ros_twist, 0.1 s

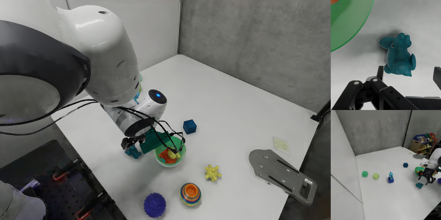R 433 14 79, -19 30 -94, -97 8 22, 74. Camera 195 -399 750, 53 49 -69, 69 -72 2

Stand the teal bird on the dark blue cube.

twist: {linear: {x: -0.011, y: 0.020, z: -0.064}, angular: {x: 0.00, y: 0.00, z: 0.00}}
gripper: {position: 0.075}
